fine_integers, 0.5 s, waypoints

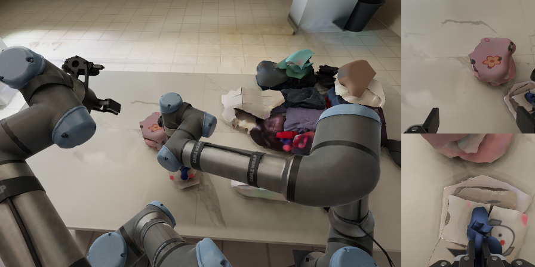R 410 198 139, 1 0 -100, 51 -86 0, 11. L 375 412 428, 49 1 -87, -1 -100 -2, 88. Camera -74 68 905, 62 4 -79, 6 -100 -1
40994,19775,13920,-30290,-8296,-131,1081,37481,41203,42761,-30196,306,-7919,8758

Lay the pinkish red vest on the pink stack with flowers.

41070,19679,13586,-30310,-8301,-126,6565,37483,41205,42762,-30196,305,-7919,8760
